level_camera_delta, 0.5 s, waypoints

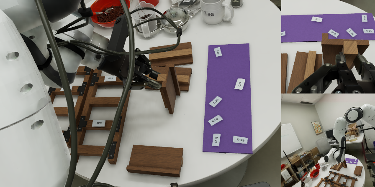R -127 723 573, 74 66 -14, -20 1 -98, 23. Camera 853, -19 79 59, 97 23 0

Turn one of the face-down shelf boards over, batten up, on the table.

R520478494508490547482
